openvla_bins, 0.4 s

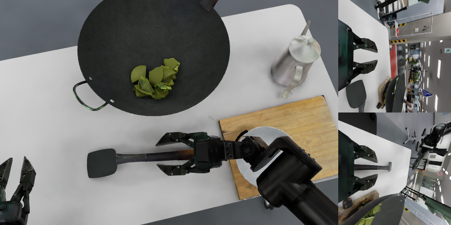R -26 111 911, -85 11 51, -5 -99 13, 47. L -371 120 859, -7 -79 61, 100 -7 2, 31. Camera 998, 0 -34 -94

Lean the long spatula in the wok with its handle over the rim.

114 135 151 128 128 128 129 128 128 128 128 128 128 85
